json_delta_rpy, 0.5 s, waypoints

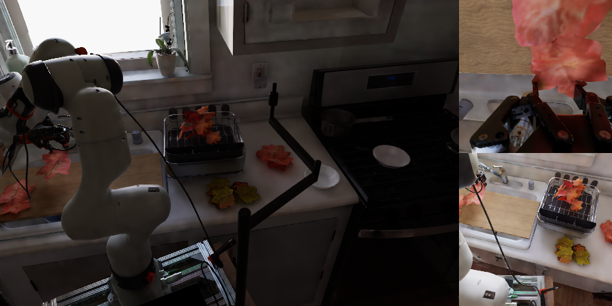R 605 133 124, 11 -20 -97, 30 94 -16, 51. Camera -635 10 936, 71 -35 -61, -44 -90 1

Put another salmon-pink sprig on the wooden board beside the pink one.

{"arm": {"position": {"x": 19.9, "y": 22.8, "z": -66.4}, "rotation": {"roll": -1.0, "pitch": 1.9, "yaw": -1.5}, "grip": 0.47}}
